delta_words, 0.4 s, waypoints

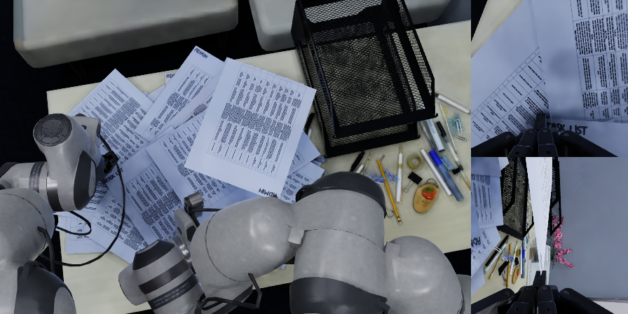R 81 1082 214, 84 9 54, 8 -100 4, 1. L -329 1229 302, 1 100 0, 78 0 62, 0. Camera 1261, 0 96 28, 100 0 0

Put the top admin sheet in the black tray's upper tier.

R left 1 up 4 tipright 1 close 1 L tipaway 0 open 1
